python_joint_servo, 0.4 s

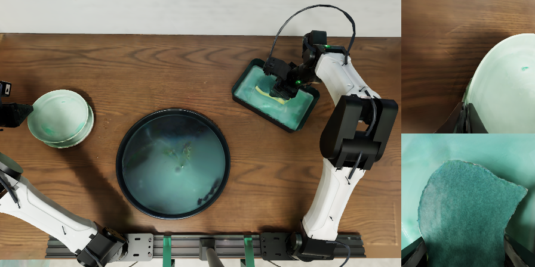R joints -6 134 109 -54 -19 -65, 498 -240 51, 19 30 -93, 89 -45 3, 52. L joints 51 139 112 -53 45 51, 405 564 71, 62 -34 -71, -17 -94 30, 3. Camera 63 32 788, 34 -2 -94, 0 -100 2
right.servo_j([-0.101, 2.347, 1.898, -0.943, -0.326, -1.137])
right.gripper.move(0.052)
left.servo_j([0.891, 2.419, 1.947, -0.919, 0.777, 0.887])
left.gripper.move(0.003)

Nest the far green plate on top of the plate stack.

right.servo_j([-0.101, 2.382, 1.866, -0.942, -0.320, -1.139])
right.gripper.move(0.077)
left.servo_j([0.893, 2.448, 1.905, -0.886, 0.772, 0.890])
left.gripper.move(0.015)
